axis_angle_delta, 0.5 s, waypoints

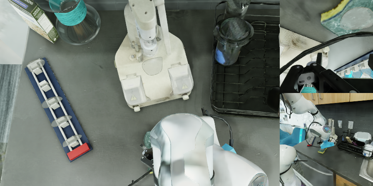R 475 41 84, 41 53 -74, -78 62 1, 82. Camera 323 -10 888, 31 11 -95, 3 -99 -10

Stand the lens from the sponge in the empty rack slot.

position: -3.2 -0.8 -2.4; rotation: -0.05 -0.03 1.00 8.1; gripper: 8.2
